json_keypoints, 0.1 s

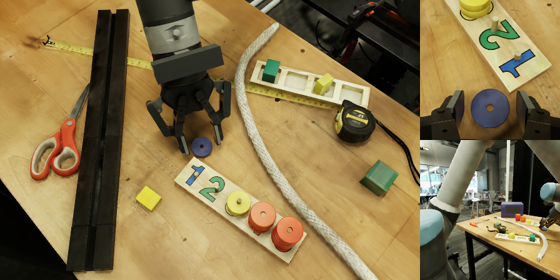R 621 -62 27, 23 57 -79, 93 -37 0, 46. Camera 780 149 538, -30 -35 -89, -75 67 -1
{"arm": {"points": [593.6, -130.5, 121.8, 590.0, -50.3, 26.8, 651.5, -74.4, 27.0]}}

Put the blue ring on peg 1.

{"arm": {"points": [594.3, -130.3, 120.0, 591.5, -50.2, 25.3, 650.5, -73.3, 25.2]}}
